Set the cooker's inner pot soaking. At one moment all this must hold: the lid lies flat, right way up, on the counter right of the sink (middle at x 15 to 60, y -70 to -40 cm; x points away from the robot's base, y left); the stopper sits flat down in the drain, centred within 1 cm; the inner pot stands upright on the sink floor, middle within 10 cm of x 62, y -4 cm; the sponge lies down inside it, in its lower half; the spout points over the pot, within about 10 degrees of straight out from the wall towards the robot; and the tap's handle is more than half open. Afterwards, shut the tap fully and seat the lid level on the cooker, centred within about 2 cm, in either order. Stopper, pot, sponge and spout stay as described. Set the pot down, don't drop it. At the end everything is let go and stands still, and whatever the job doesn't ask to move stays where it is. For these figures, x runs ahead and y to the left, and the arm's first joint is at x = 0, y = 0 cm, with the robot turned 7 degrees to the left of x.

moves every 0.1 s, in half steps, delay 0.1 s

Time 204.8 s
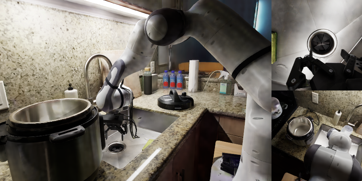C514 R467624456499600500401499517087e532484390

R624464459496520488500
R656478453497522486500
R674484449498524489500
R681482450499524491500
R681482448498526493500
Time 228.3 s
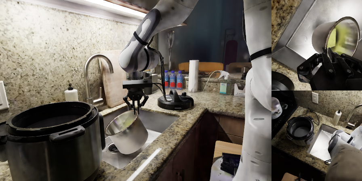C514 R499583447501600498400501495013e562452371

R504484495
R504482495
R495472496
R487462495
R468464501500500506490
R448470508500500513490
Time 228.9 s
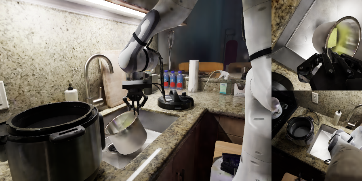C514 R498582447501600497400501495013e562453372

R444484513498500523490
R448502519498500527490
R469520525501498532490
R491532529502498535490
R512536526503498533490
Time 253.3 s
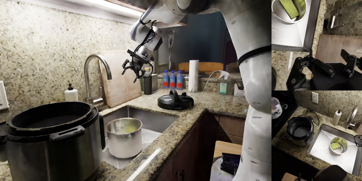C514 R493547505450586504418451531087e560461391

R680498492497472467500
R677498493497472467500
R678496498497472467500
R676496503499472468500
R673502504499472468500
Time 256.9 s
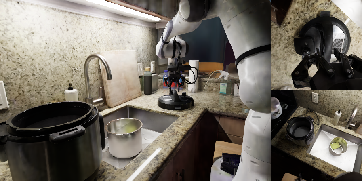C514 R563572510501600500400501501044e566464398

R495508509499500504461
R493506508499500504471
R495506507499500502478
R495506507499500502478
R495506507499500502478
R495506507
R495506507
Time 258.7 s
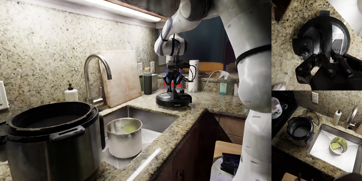C514 R559567510499600499400498493023e567463396

R419380357501474498490
R414392336501476498490
R415398328501476498490
R419402327501478498490
R425402329501478498490
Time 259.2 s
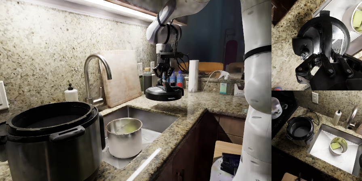C514 R539551490499600499403499475023e573453380

R427404334503478499490
R430404338503478497490
R431406342503478497490
R434406345503478497490
R434408350506478496490
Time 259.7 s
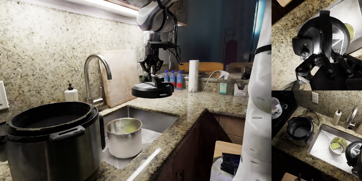C514 R517537460498600497410497457023e583447363

R435410352506478496490
R436410357506478496490
R435410359508478496490
R436412363508480496490
R434412367508480496490
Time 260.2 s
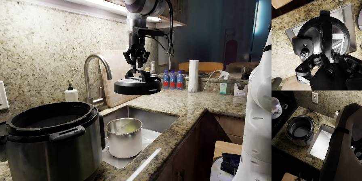C514 R499527435498600497418497443023e588446356

R432416368506480496490
R426420370505480498490
R420428370505488498490
R416434369
R413446367
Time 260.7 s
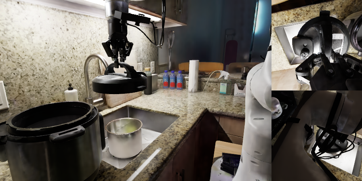C514 R482518409499600499428499431023e588446352

R407454370
R403462370501506498490
R402468374501506498490
R400470373501508498490
R399468375501508496490
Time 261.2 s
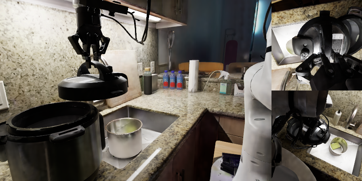C514 R461516378499600499429498429023e579446351

R408470387501508496490
R414470398503508497490
R435484429503508497490
R452498452505508498490
R473512481507508498490
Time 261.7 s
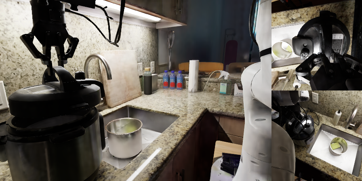C514 R446518358499600496429497429023e567448352

R487522500509508499490
R494506511510506502490
R496492516511506504490
R500484517511506504490
R500484517511506504490
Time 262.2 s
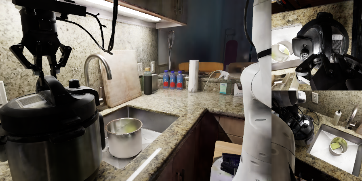C514 R443523354502600495429498430023e562450353

R500484517511506504490
R500484517511506504490
R501484513509506503490
R505484508508504503490
R507486505
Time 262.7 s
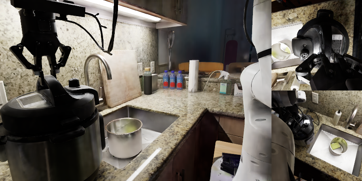C514 R442523356501600498427499431023e562450353

R507486505
R507490505
R507494505
R506500502
R506506500
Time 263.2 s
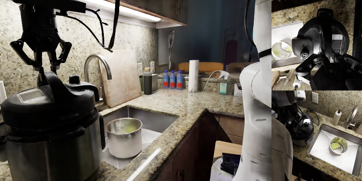C514 R442520357499600500426499432023e563449353

R505506498
R503504497
hold
hold
hold
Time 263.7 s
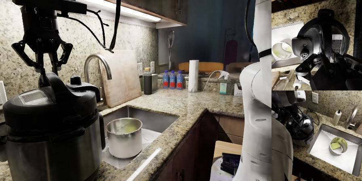C514 R443521357500600500426500432023e564449352

R499502504
R497504508
R495510507
R495516507
R495520507
R495524507
R493526506
R493526506
R494522504
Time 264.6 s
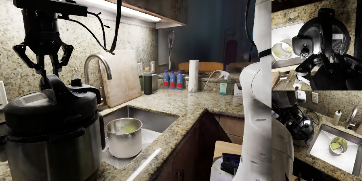C514 R443522357500600500426500432023e564449353

R495522502
R495520502
R495520502
R495520502
R495520502
R495518502
R497516501
R497506501
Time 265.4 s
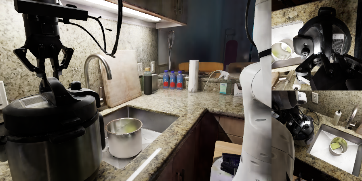C514 R443525357499600500427500432023e564449353

hold
hold
hold
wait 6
R499496502498500499530
R501492503498500499530
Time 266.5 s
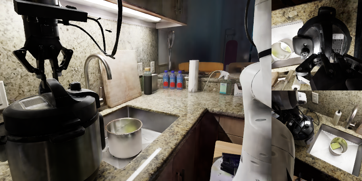C514 R442525357499600500427500432023e563450353

R502490501498500499530
R503490497499500497521
R505476487499500497511
R505460481
R505434481499500497535
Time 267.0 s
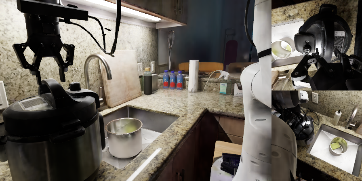C514 R442523360499600500427499431053e563450353

R506412479499500497535
R506412479499500497532
R506420479499500497522
R505450481499502497513
R505476481
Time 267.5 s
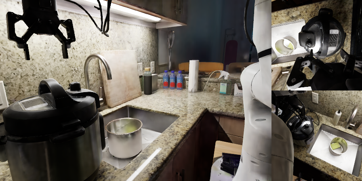C514 R442508360498600500427499431086e563450353

R503494480
R503502480
R503504480
R503504480
R503502482
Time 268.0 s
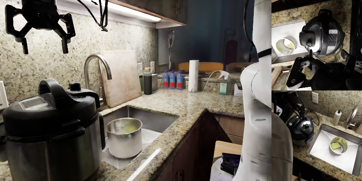C514 R442507359499600500428499431087e563450353

R501500485
R502498490
R500498496
hold
hold
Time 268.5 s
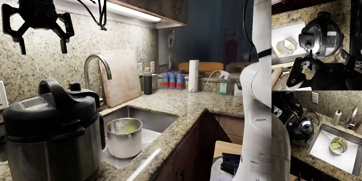C514 R442506357500600500427500432087e562450353

hold
hold
hold
hold
hold
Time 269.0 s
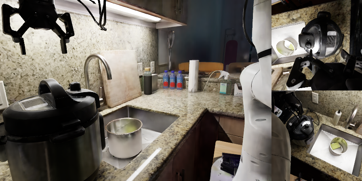C514 R442507357500600500426500432087e562450353

hold
hold
hold
hold
hold
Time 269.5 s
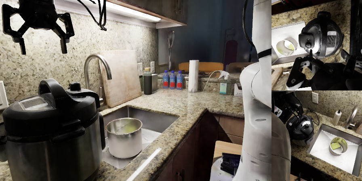C514 R442507357500600500427500432087e562450353

hold
hold
hold
hold
hold
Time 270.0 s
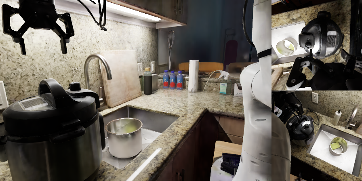C514 R442507357500600500427500432087e562450353

done
